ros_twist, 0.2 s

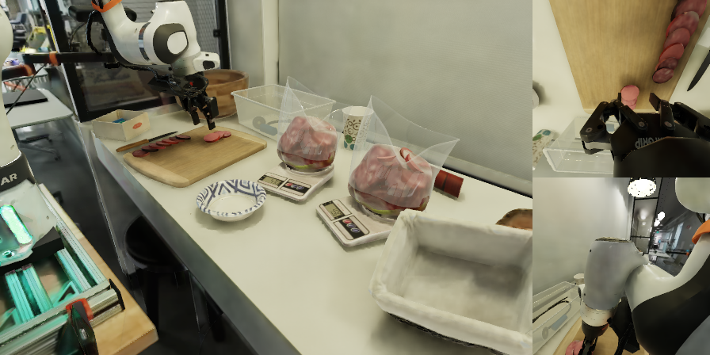R 535 201 75, 18 4 -98, -14 99 2, 67. Camera 1 -667 416, 59 66 -47, 73 -68 -3

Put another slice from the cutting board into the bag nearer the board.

twist: {linear: {x: 0.001, y: 0.001, z: 0.002}, angular: {x: 0.00, y: 0.00, z: 0.00}}
gripper: {position: 0.066}
